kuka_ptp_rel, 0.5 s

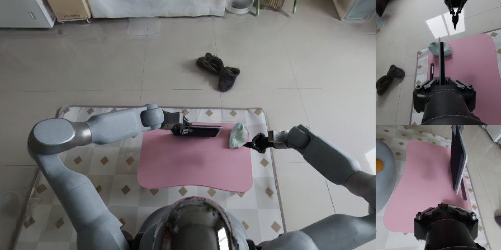R joints 32 26 -95 89 39 6 -41, 504 -230 150, 21 58 -79, 97 0 25, 0. L joints -45 -53 100 -97 -60 14 22, 552 23 214, 29 -53 -80, -94 -1 -34, 16. Camera -19 8 1241, 50 3 -87, 5 -100 -1

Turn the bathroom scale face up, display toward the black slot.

L: PTP_REL {A1 13.65, A2 5.25, A3 10.17, A4 -22.66, A5 23.59, A6 8.97, A7 -47.76}
L: GRIP(0.0)
